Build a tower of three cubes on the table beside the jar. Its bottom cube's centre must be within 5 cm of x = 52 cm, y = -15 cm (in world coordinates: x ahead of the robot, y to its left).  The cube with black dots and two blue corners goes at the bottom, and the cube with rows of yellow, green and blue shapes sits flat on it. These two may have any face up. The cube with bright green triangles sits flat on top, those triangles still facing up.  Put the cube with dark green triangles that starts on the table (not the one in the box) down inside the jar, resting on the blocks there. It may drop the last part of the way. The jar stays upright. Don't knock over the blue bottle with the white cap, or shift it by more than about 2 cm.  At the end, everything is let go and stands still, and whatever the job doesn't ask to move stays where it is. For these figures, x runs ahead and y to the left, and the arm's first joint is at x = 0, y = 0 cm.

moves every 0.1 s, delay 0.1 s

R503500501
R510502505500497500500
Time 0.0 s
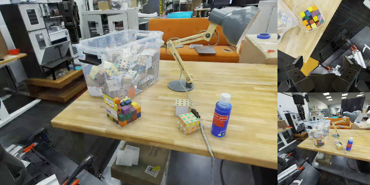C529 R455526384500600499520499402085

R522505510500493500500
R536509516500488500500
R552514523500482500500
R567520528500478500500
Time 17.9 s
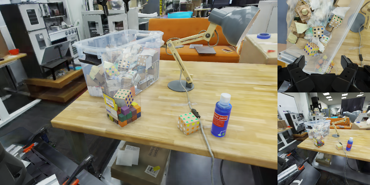C529 R481515449507599509598495481078

R506619545
R503600536
R498610534
R493612529
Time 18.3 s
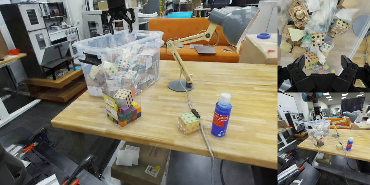C529 R483541460507599510598495481078

R490609525
R489592518
R491565511
R494540505
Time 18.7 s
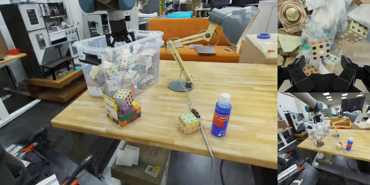C529 R481565466507599510598495481078

R497522502
R498512500
R499506500
hold
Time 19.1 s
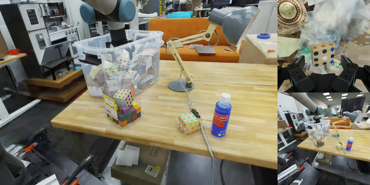C529 R480570467507599509598495481078

hold
R501497499
R501496499
R501496499
R501496500
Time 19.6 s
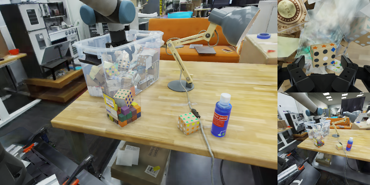C529 R480571466507599509598495481078

R501496500
R501496501
R501497501
R501498501
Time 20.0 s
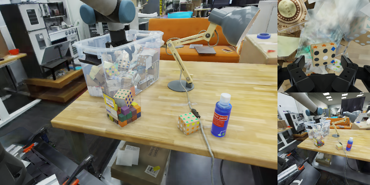C529 R480571466507599509598495481078

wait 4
R500503501500501500500
R500506501
R501509501
R500511500
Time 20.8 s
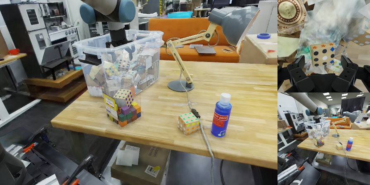C529 R480570466507599509598495480078

R500512500
R500513499
R499513499
R499513499
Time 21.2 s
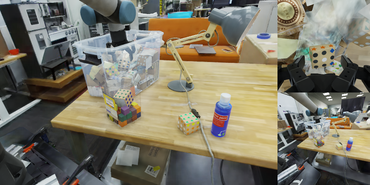C529 R480571467507599510598495480078

R499513498
R499513498
R499512498
R499511498
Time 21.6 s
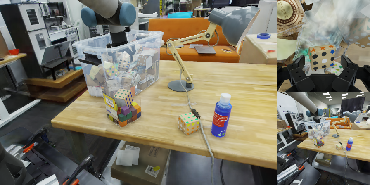C529 R481573467507599510598495480078

R499511498
R498511498
R498511498
R498511498
